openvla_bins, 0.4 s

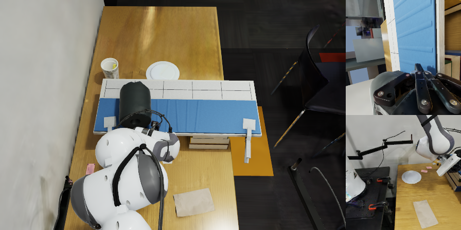R -64 45 1379, 19 -46 86, -11 86 49, 0. Camera 1369, 0 -56 -83

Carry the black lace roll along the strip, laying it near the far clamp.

77 139 89 188 121 103 126
